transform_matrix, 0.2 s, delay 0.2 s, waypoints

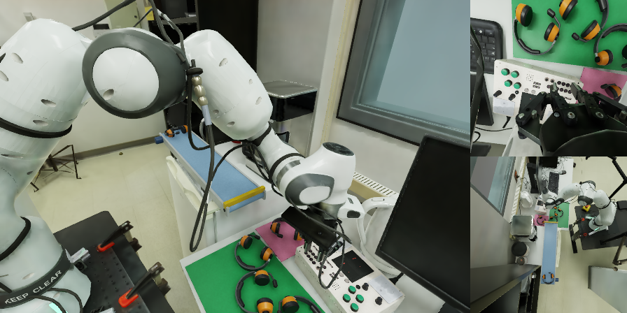R 575 -329 115, -1 -2 -100, 7 100 -2, 36. Camera 106 -503 697, 59 64 -50, 73 -68 -1
matrix: -0.997 0.075 -0.013 0.575 0.075 0.997 -0.020 -0.329 0.011 -0.021 -1.000 0.115; gripper: 0.036

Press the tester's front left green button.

matrix: -0.950 0.311 -0.004 0.529 0.311 0.950 0.007 -0.409 0.006 0.005 -1.000 0.115; gripper: 0.000
